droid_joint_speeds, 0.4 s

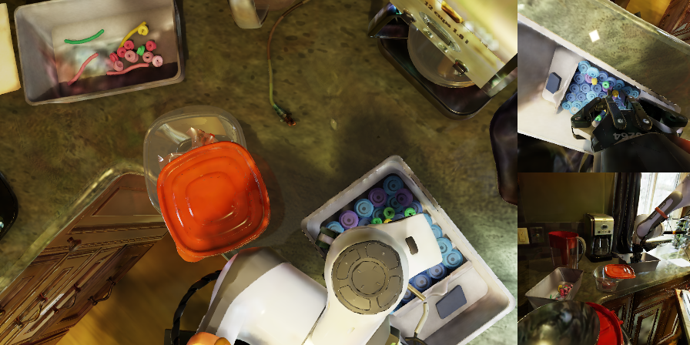R joints -11 -1 -18 -145 0 145 -9, 403 -223 38, 0 1 -100, 35 94 1, 28. Camera 468 -213 999, 5 16 -99, 6 -99 -16

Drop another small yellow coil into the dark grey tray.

[0.01, 0.02, 0.00, -0.01, 0.01, 0.03, -0.01, 0.68]
